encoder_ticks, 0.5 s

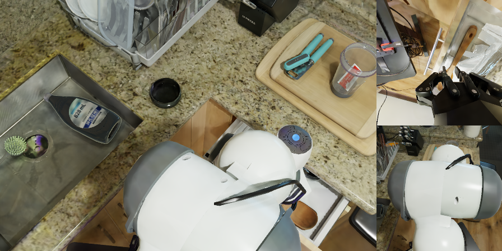R joints -33 10 -1 -151 0 161 68, 354 -244 140, 1 -1 -100, 97 -23 1, 34. Camera 1 -60 1199, 45 4 -89, 9 -100 0
1669,2158,2037,331,2053,3880,2818,34

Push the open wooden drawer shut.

1657,2043,2049,183,1989,3935,2573,34
